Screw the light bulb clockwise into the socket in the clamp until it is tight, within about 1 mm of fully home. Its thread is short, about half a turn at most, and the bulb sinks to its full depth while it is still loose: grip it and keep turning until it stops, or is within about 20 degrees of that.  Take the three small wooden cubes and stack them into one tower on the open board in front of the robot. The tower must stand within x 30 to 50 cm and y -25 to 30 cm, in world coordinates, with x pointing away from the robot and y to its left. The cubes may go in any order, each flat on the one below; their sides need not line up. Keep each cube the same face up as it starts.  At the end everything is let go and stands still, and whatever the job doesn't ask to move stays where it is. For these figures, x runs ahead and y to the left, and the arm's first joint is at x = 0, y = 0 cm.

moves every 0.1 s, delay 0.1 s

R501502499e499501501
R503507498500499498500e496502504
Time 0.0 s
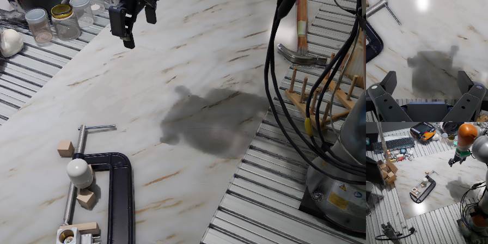C549 R472631428502600500456501410089e553506386

R506514496500497495500e492505510
R509522494499495492500e487508516
R511527492498494490500e484511521
R513531491498493489500e483514526
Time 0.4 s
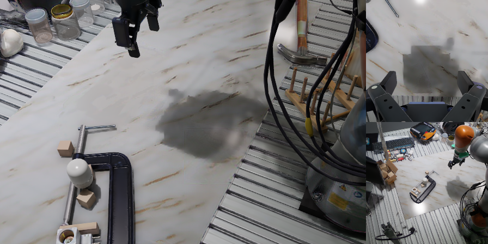C549 R475637426512599501463505407089e549509391

R513534489498492489500e483516531
R512535488498492490500e484519536
R511534488497491491500e485523540
R509532488496490491500e486526543
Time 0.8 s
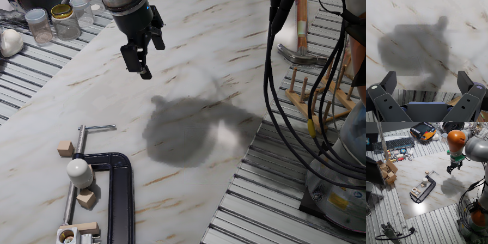C549 R479649422525597503476509403089e543516404

R506529489496491493500e489530546
R500526489496491496500e493532548
R496521491496492499500e498535549
R491517493496493501500e502537549
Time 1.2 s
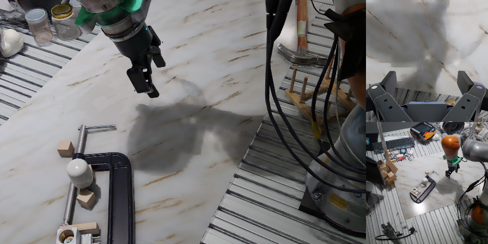C549 R479658419530595505490508401089e540527421

R487512495495494503500e505539548
R482507498495496505500e509540546
R480501502496498508500e513540543
R479497505497500509500e517538540
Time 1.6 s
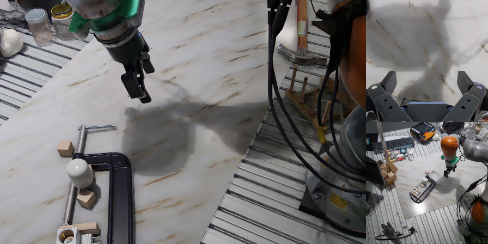C549 R471659420523597504497505400089e543541438

R481493508497502509500e518537535
R481490510497502510500e518535531
R482488513497503510500e519532526
R486489514497504508500e517528521
